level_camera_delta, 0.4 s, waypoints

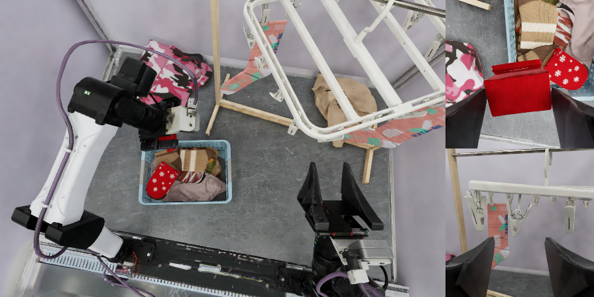R 200 436 85, 0 -53 85, 100 -1 0, 57. L -152 607 221, 44 90 5, -1 6 -100, 70. Camera 858, 0 96 28, 100 0 0

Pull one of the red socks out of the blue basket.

R500500500499499500501 L418469536499446479487
